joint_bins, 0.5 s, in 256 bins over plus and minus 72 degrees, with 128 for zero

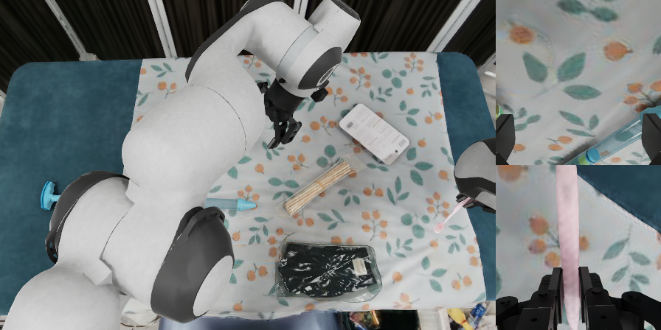R joints -16 9 -12 -139 4 148 -29, 427 -488 109, -1 0 -100, -75 -67 0, 11. L joints -21 55 -15 -61 23 85 -27, 589 -29 119, -29 41 -86, -82 -57 0, 81. Camera 211 0 863, 37 0 -93, 1 -100 0

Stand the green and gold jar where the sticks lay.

128 128 128 128 128 128 128 0 133 132 133 133 131 125 139 243
